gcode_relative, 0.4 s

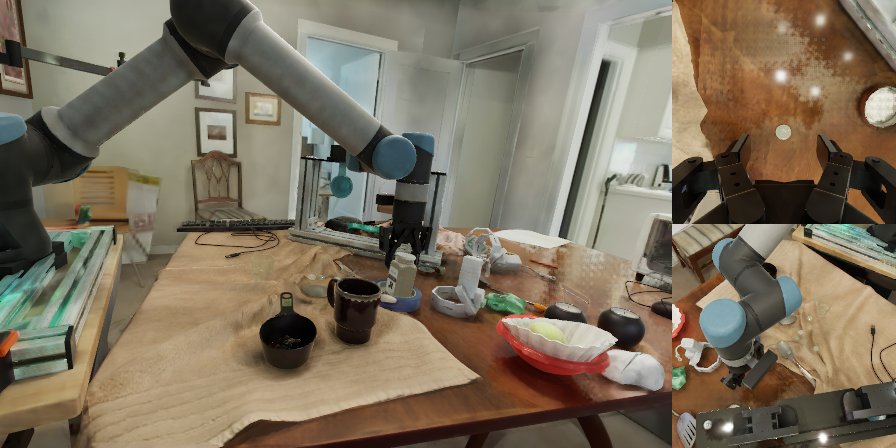R 772 78 48, 1 -1 -100, 98 21 0, 60. Camera 441 -631 302, 21 95 -22, 98 -20 9

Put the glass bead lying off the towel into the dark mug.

G91 G1 X-0.5 Y0.3 Z-25.0 A0.5 B0.5 C-0.6 S28.7
